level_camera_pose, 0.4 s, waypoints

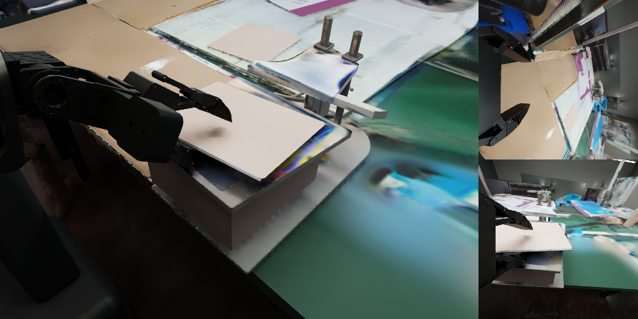R -33 328 394, 67 61 43, -37 77 -52, 45. L -601 290 1150, 75 58 31, 37 2 -93, 94. Camera 501, 0 69 72, 100 0 0
R492582348567561543463577448045 L350572538575558531537502407094

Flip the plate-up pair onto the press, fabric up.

R485582337567561542463577448045
